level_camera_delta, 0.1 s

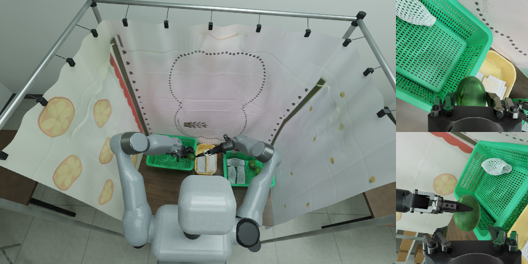R 30 1265 574, -89 43 -15, 34 84 43, 79. L -23 1276 590, 31 92 25, 83 -39 39, 56. Camera 1468, 2 85 52, 100 -2 0

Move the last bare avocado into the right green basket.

R500501502501500500501 L532486502501505501495
